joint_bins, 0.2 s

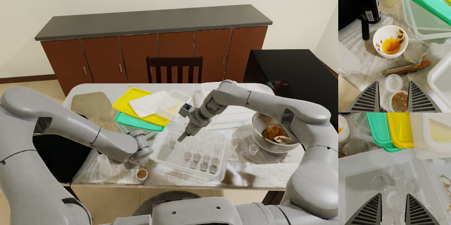R joints -3 -46 -88 -95 82 -60 2, 594 -72 80, 28 33 -90, 77 -64 0, 48. L joints -33 35 144 -139 -165 -41 58, 459 175 78, 40 18 -90, 42 -91 1, 60. Camera -112 41 914, 73 -5 -68, -9 -100 -3

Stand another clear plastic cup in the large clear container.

131 128 130 127 131 124 127 107 128 128 128 128 128 128 128 132
